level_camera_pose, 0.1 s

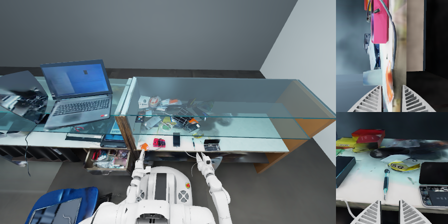R 269 1093 523, -7 48 88, 100 -1 9, 26. L -215 1162 577, 5 19 98, 0 98 -19, 29. Camera 1569, 0 74 68, 100 0 0
R567773381493548588600499509026 L446790394505519598500598481029

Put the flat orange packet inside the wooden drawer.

R567773381493548588600499509028 L446791395505519598500598481025
